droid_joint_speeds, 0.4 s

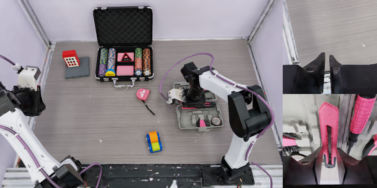R joints 21 105 71 -55 0 -72, 309 -218 48, 1 1 -100, 100 7 1, 23. L joints 40 63 79 -77 30 41, 201 391 274, 65 -11 -75, -16 -99 0, 10. Camera -156 19 971, 49 2 -87, 0 -100 -2

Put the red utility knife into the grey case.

[0.00, 0.00, -0.01, 0.01, 0.00, 0.00, 0.88, 0.00, 0.00, 0.00, 0.00, 0.00, 0.00, 0.90]
